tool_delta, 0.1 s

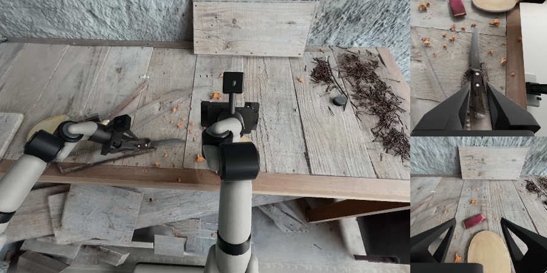R 52 436 334, 4 50 87, 100 0 -5, 89. L -239 590 300, 67 74 6, 8 0 -100, 31. Base. Camera 624, -2 88 48, 100 2 0

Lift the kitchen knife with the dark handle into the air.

R500500500500500500499 L498500502500500500501 B500500500
